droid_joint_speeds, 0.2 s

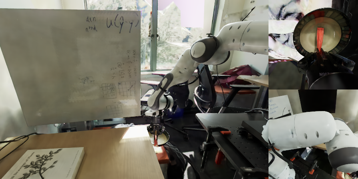R joints -59 82 11 -76 5 143 -146, 389 -398 -196, 3 34 -94, -100 10 0, 14. Camera 528 379 455, 2 -94 -33, -100 -2 -1

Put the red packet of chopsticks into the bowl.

[-0.01, 0.00, 0.00, 0.00, 0.00, 0.00, -0.01, 0.50]
